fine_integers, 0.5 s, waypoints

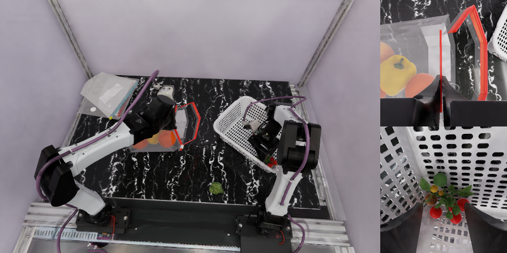R 289 -337 46, -16 15 -98, 68 -70 -22, 58. L 337 59 219, 78 -23 -58, -16 -97 17, 2. Camera -188 -42 967, 55 4 -83, 6 -100 0
28913,-33748,4644,-27171,-11116,1412,5832,33684,5937,21896,26101,-1059,12967,154

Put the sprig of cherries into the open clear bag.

29316,-33434,3030,-27424,-11094,1159,5833,33686,5934,21906,26098,-1059,12969,0
